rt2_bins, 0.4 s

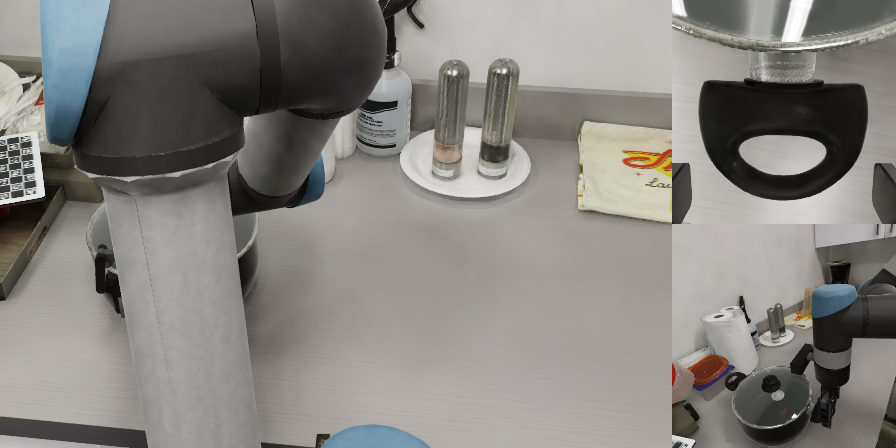R 379 313 114, 0 0 -100, 19 -98 0, 85. Camera -498 -22 940, 79 10 -60, 12 -99 0

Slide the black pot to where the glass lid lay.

0 143 131 189 134 99 128 0
